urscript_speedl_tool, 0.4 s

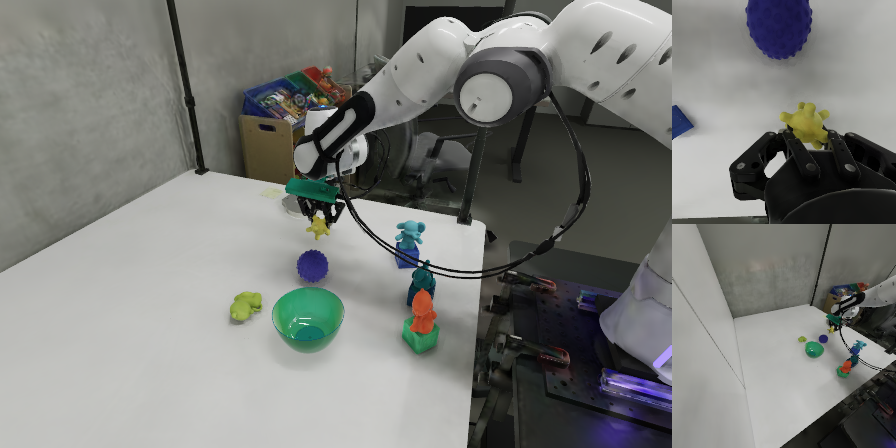R -44 569 884, -3 100 1, -93 -3 36, 39. Camera 641, 0 53 85, 100 0 0

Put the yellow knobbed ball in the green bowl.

speedl(in_tool([0.116, -0.034, -0.093, 0.01, 0.00, 0.01]), a=5)
rq_move(254)
